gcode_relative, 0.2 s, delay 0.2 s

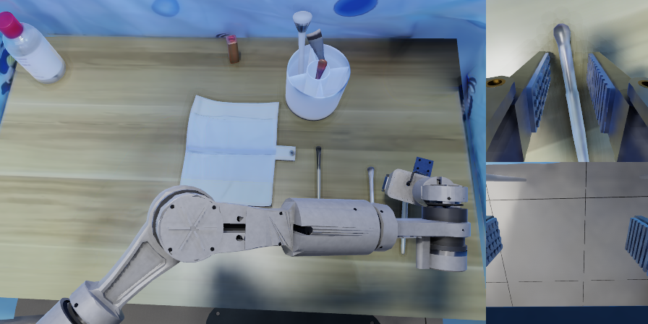R 394 -415 131, -1 2 -100, 100 -3 -1, 81. L 449 -176 25, 28 -21 -94, -29 -95 13, 26. Camera 235 92 768, 33 7 -94, 6 -100 -5

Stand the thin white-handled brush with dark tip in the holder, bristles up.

T2 G91 G1 X3.7 Y0.9 Z2.1 A0.2 B-0.2 C0.1 S0.0
